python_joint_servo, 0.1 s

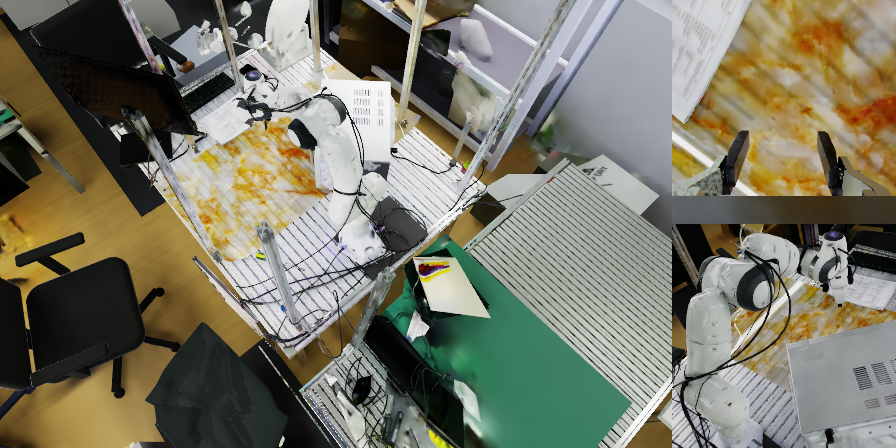R joints 3 27 -2 -104 6 136 92, 673 16 157, 10 5 -99, -76 -64 -11, 60. Camera -579 590 1745, 35 -29 -89, -64 -77 0
arm.servo_j([0.050, 0.477, -0.039, -1.811, 0.098, 2.379, 1.602])
arm.gripper.move(0.060)

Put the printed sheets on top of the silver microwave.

arm.servo_j([0.077, 0.583, -0.063, -1.690, 0.111, 2.381, 1.743])
arm.gripper.move(0.055)
